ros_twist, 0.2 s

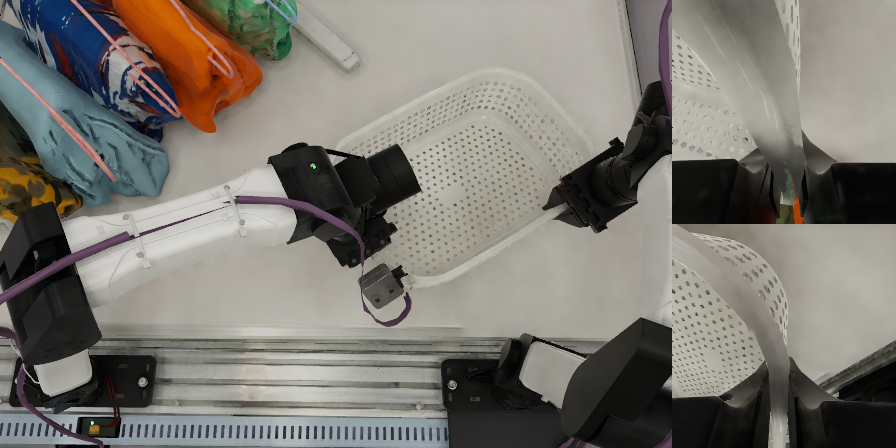R 229 -353 133, 21 0 -98, -83 -54 -18, 11. L 227 -66 128, 16 -22 -96, -51 81 -27, 10. Camera -28 -48 869, 30 -1 -95, 1 -100 1

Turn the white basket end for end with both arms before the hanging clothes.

right_twist: {linear: {x: 0.069, y: 0.081, z: 0.001}, angular: {x: -0.01, y: 0.00, z: 0.70}}
right_gripper: {position: 0.000}
left_twist: {linear: {x: -0.121, y: 0.045, z: 0.004}, angular: {x: 0.03, y: -0.02, z: 0.67}}
left_gripper: {position: 0.000}
